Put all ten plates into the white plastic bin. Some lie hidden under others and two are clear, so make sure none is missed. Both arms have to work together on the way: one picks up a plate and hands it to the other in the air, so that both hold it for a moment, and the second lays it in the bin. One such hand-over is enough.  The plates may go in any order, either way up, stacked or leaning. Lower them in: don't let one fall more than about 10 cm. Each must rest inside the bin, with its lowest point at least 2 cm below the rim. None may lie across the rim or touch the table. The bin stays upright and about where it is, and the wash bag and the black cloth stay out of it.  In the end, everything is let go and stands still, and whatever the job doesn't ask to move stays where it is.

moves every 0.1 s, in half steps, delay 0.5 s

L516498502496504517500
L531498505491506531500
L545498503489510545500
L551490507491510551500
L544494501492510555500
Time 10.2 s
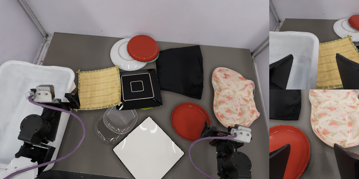C565 R583675291523519596597500477090 L430648321504504600600499496090

L540504496490510557500
L535510488488512558460
L533512487488512558460
L531520485488514558462
L530528483488514556488
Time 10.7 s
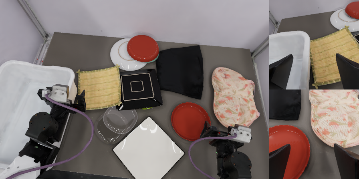C565 R583675291523519596597500477090 L438649320510511599598517488090

L526536483488516556493
L526536483487518554500
L525536485487520552500
L525538487487520552500
L525540491489522549500
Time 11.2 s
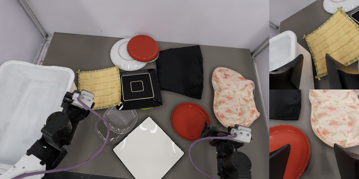C565 R583675291523519596597500477090 L447656316516526595583548472041

L528540495489524549500
L526538497489526547500
L526532501491526545500
L521516506495520533500
L521512506497520528500
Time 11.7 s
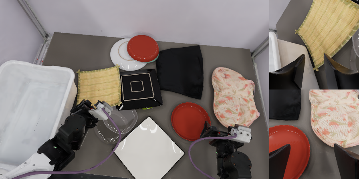C565 R583675291523519596597500477090 L451666311519541589562566456040

L521508508497518524500
L523508508496520523500
L523506510496518519500
L521504510498518516500
L521502510495518515500
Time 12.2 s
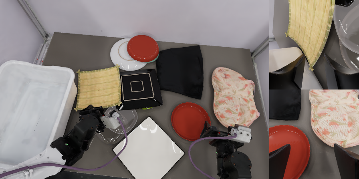C565 R583675291523519596597500477090 L454677309518556581535574442040

L523502512495520515500
L521504512495520515500
L519504512495518515500
L517500512497512510500
L515492512500508504500
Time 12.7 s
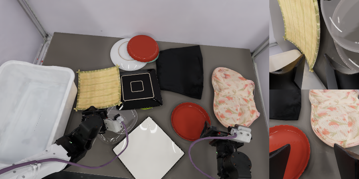C565 R583675291523519595597500477090 L455681309517562577518575436040

L515486512
L513486511
L513486511
L513486511
L511486511
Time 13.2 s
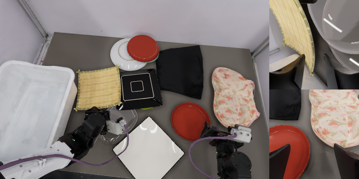C565 R583675291523519595597500477090 L456684309517566573506573432040

L509490509
L504496504
hold
hold
hold
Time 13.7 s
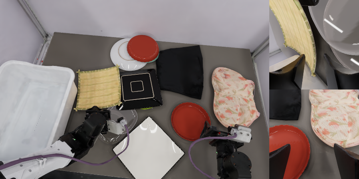C565 R583675291523519595597500477090 L457683310518565573506574433040

L499514510
L500528520
L500526522
L502512522
L505490530507500493500
L506488538507500493500
L502494540506500495500
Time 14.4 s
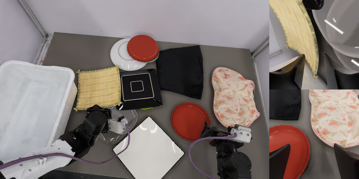C565 R583675291523519595597500477090 L458684310519566572504573432040

L504496538506502497500
L505496526
L506494516504502496500
L505490510506502495460
L505490510506500495460
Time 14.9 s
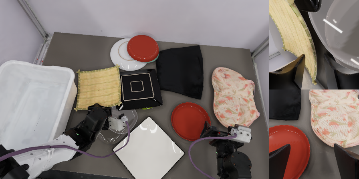C565 R583675291523519595597500477090 L457687314518567572505573431040

L505488508506500495474
L502494504502500498488
L502494502500500498488
L502494502502500498488
L508476501504500498490
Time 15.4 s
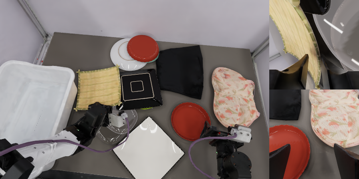C565 R583675291523519595597500477090 L457687317519567572504573432020

L514462499508500499490
L520444498520500500490
L526430499530498501490
L526432497538498500490
L520438498542498500492
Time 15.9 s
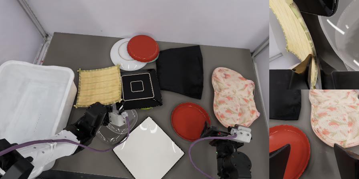C565 R583675291523519595597500477090 L458686318519565573504574433012

L510454497534498498493
L500466498524498500494
L498470502518496498494
L496470504516496498494
L496472504516496498495
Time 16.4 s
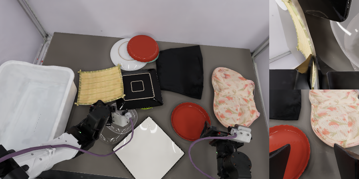C565 R583675291523519595597500477090 L462679318519557580503581441007

L496472502516496498495
L498474502514496497495
L498476504512496497495
L501478506510498495495
L500482504506498495495
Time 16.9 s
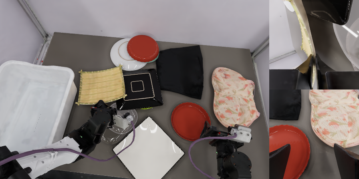C565 R583675291523519595597500477090 L463677318519552583502584447006

L500486504504498496495
L500490504
L500496502
hold
hold
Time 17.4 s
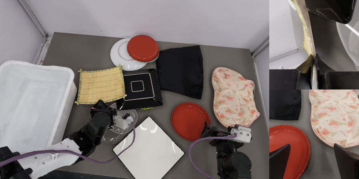C565 R583675291523519595597500477090 L462675317518548586502587451006

L529464507500512500495
L555426510500524502495
L570384513498534504495
L578358512498542502495
L538360498492540505495
L496382482485536512495
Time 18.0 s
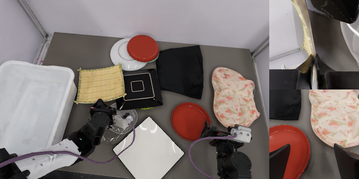C565 R583675291523519595597500477090 L462674318518547587503588452006

L447418469477528514495
L414436465473520515495
L410462461473514511495
L421478458473512507495
L435486458474512505495
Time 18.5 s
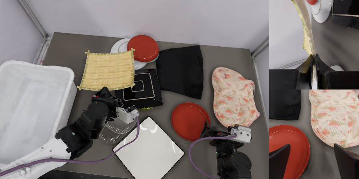C565 R583675291523519595597500477090 L471648321532540586500591458006

L466498467476514502495
L464492467480512500495
L460482466482510498495
L448472461483508496495
L461472470487508495495
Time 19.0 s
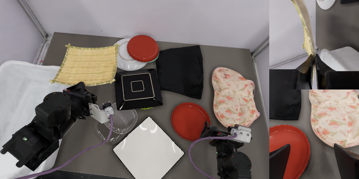C565 R583675291523519595597500477090 L453632316532547582496587452006

L460472468489508493495
L462482464485508493495
L451484457481508492495
L464484465485506491495
L468484463487508489495
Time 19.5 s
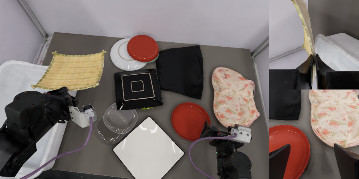C565 R583675291523519595597500477090 L440629311530554579497583444006

L468490459485508490495
L457492452480506486495
L470492463485506490495
L474500464485508488495
L476514464480510484495
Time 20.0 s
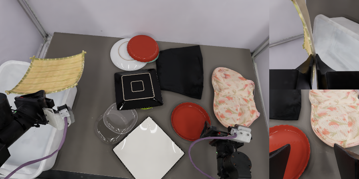C565 R583675291523519595597500477090 L426624305525557579503581441006

L462520460478506480495
L475514470482506484495
L486530481480512484495
L493546487478516480495
L479558488476512478495
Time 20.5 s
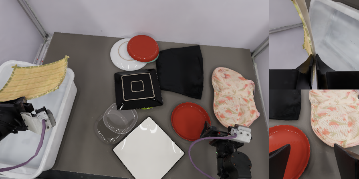C565 R583675291523519595597500477090 L414623299520561577510577437006

L485546490482508480495
L500554498484512482495
L511566505484514480495
L505592510478512478495
L507584507480510478495
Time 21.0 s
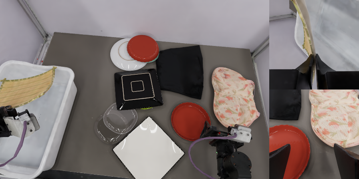C565 R583675291523519595597500477090 L401628294516569571517569430006

L506582517484510480495
L505578526488508483495
L502590534488508483495
L505580528488506483495
L508578503493506487495
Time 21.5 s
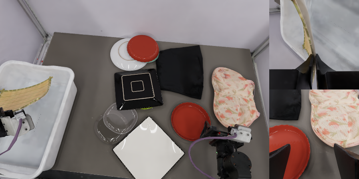C565 R583675291523519595597500477090 L394638293515576563519560422006

L516574480499506488495
L519566472499506488495
L521562466499504488495
L522564464494504484495
L523562467492504483495
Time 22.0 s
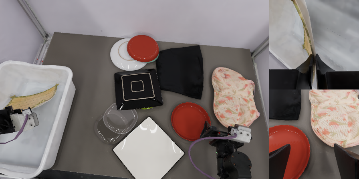C565 R583675291523519595597500477090 L392653297519580556520553418006

L523554471488502481495
L525546473486502479531
L527540473484502478531
L529538471484502478527
L531534473484502478500
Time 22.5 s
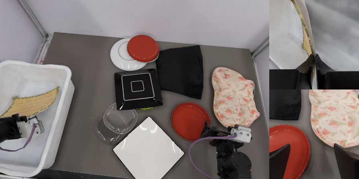C565 R583675291523519595597500477090 L392659294517578560516558420006

L533522466483502476500
L532510458483502476500
L533486452485502475500
L533460452488504477500
L536434462490506477500
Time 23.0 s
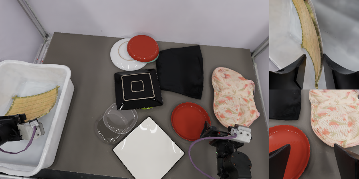C565 R583675291523519595597500477090 L391660294515578561515559421036

L542432463487506473500
L551456465483506468500
L553480466480506466500
L553510468478506464500
L551526471478506464500
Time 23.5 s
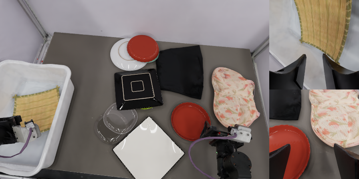C565 R583675291523519595597500477090 L389654291512578562516560421036

L548532475480506464500
L544530479483506468500
L542526482485504467500
L541524484487504469500
L539522484489504471500
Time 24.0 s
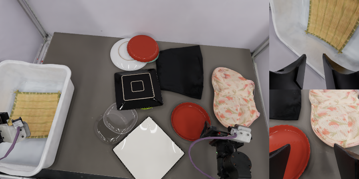C565 R583675291523519595597500477090 L389641289511577562514561422036

L537516484492504477500
L529510485492502483500
L523508488495502486500
L513506491495502492500
L508504495
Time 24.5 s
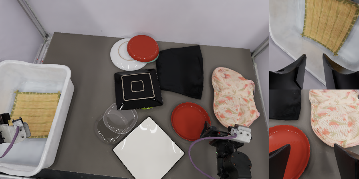C565 R583675291523519595597500477090 L391643288516579559516557419036

hold
hold
L496500500
L496500502
L496500502
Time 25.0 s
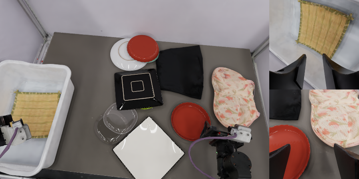C565 R583675291523519595597500477090 L395645286524579556520552417036

L496500502
L496500502
L496498500
L496498500
L496498500
L526498503504506504500
L557496506507514505500
L583494507511522507500
L570504499507514505500
L564514493502510504500
L564520495502510504500
L578520496504514504500
L556516496502508502500
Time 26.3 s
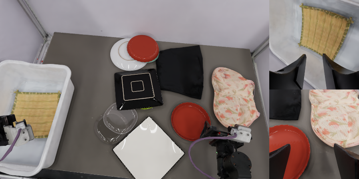C565 R583675291523519595597500477090 L402642288528577557511557418036

L550516497504504504500
L552520501506502503500
L564526499506506503500
L568528497510506503500
L562526502514502503500
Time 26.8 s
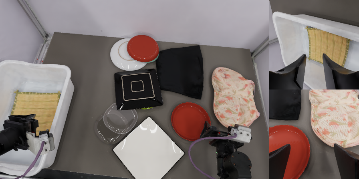C565 R583675291523519595597500477090 L417642287535575556497561421036

L555530504512500501500
L557536504514498501500
L557536506516496498500
L561540502518498498500
L560538500520496498500
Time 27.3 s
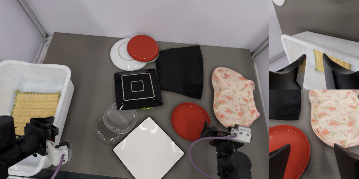C565 R583675291523519595597500477090 L434644285542572555484566426036

L559534502522494496500
L562534500523496494500
L560534496525494491500
L559534492525494489500
L563534485525494487500
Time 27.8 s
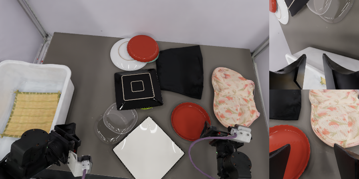C565 R583675291523519595597500477090 L448651282547570553474569432036

L544522495521490488500
L541520492523488486500
L541518486522490484500
L549528471524494483500
L538520478520492484500
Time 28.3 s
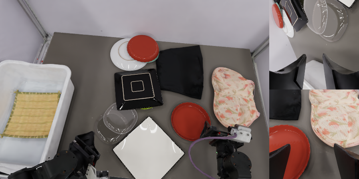C565 R583675291523519595597500477090 L463660275554564554466575444036

L534516478522490480500
L533514472522490478500
L540518458524494475500
L539522448524496475500
L533520450523494471500
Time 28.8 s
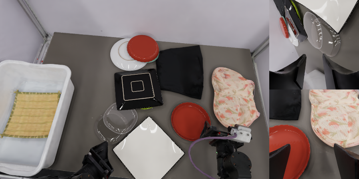C565 R583675291523519595597500477090 L473667268558560555463580452036

L521504468519490470500
L518500476517488468500
L514496482513486469500
L507498487511488473500
L503502490509488475500
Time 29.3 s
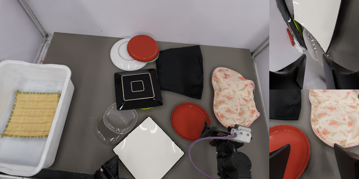C565 R583675291523519595597500477090 L482675257563554556459584465036

L500496496507488475500
L498498496508488479500
L496498498506490481500
L496494500506490481500
L496494500506490481500
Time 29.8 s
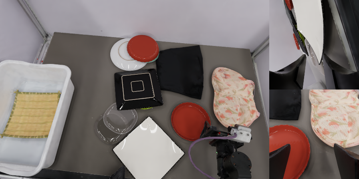C565 R583675291523519595597500477090 L487680249568545558464589474036

L494492503506490483500
L494492503506490483500
L496490502506492483500
L494490503507492485500
L494486505507492487500
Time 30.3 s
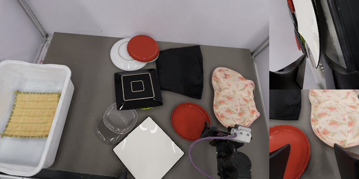C565 R583675291523519595597500477090 L490683246570540560467592477036

L493482507505492487500
L491480509505490487500
L489482509505490489500
L487484509505490491500
L487486509505492493500
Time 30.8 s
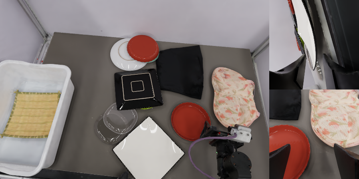C565 R583675291523519595597500477090 L490686245571537560470593479036

L489488509505492493500
L489492507504494496500
L491498507
L490502505
L494504503
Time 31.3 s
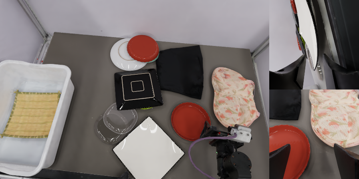C565 R583675291523519595597500477090 L491685245572534561473594479036

L496504500
L500502500
hold
L507514505
L511526513
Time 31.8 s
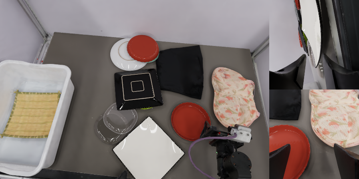C565 R583675291523519595597500477090 L489683246571531564477595480036

L514524515
L519510512
L533496513493504493500
L542496518493506495500
L548498521496506496500
L556496518496508496500
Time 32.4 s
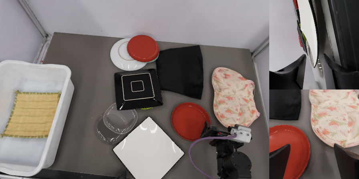C565 R583675291523519595597500477090 L489686247569531565474595481036

L557496510495510494500
L551496507495510494500
L540496502495510494500
L534494496495508494500
L527494493496508496464
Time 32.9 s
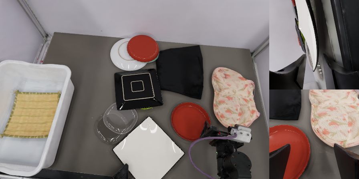C565 R583675291523519595597500477090 L491687252568532567475595481036

L525494493495506494464
L525492493495506494477
L526488495495504492494
L524488496495504492493
L521486494497504494493
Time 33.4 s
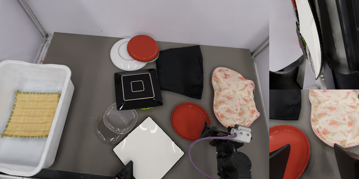C565 R583675291523519595597500477090 L495687254569532565474595481024

L517466494497504492493
L517446494497504492493
L516426494501504490493
L514410497503502486493
L510428501505498485493
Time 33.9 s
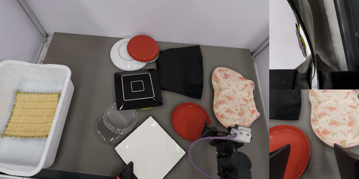C565 R583675291523519595597500477090 L496687254569533565473594480008

L506446503505496485493
L508458503504494483493
L508460503502494484493
L510456503502494480493
L512456503502494480493
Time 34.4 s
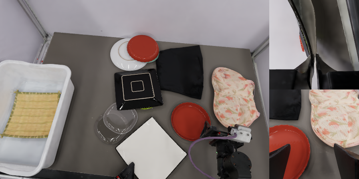C565 R583675291523519595597500477090 L497680253571534562471594480008

L512454503502494478493
L512456503502494478493
L510462503500494480493
L506470503500494484493
L504482504501496490493
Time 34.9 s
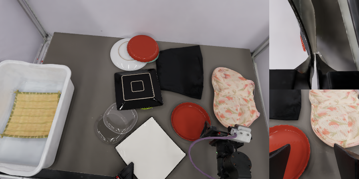C565 R583675291523519595597500477090 L497681254570536562468593482008

L504492502499496494493
L504498500
L504504498
L502506498
L500508498
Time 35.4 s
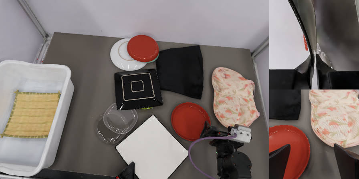C565 R583675291523519595597500477090 L498676254571530563476595482008

L500508498
L500508498
L500508498
L500508498
L500508498
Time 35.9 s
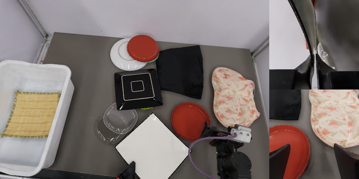C565 R583675291523519595597500477090 L498674254571527565480596482008

L502506498
L502504498
L502504498
hold
L496470523500500502493
L489438545500496504493
L469410574501490506493
